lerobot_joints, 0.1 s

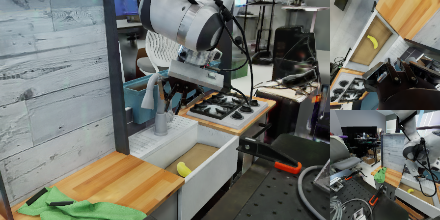R joints -10 56 -12 -95 65 160 -25, 653 -271 127, 36 4 -93, 70 65 30, 26. Camera 180 321 434, 60 -71 -38, -76 -64 0
{"j1.pos": -10.2, "j2.pos": 55.9, "j3.pos": -11.9, "j4.pos": -94.6, "j5.pos": 65.2, "j6.pos": 160.0, "j7.pos": -25.1, "grip.pos": 31}

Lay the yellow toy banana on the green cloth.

{"j1.pos": -6.9, "j2.pos": 56.9, "j3.pos": -15.3, "j4.pos": -97.7, "j5.pos": 57.2, "j6.pos": 160.5, "j7.pos": -28.1, "grip.pos": 45}
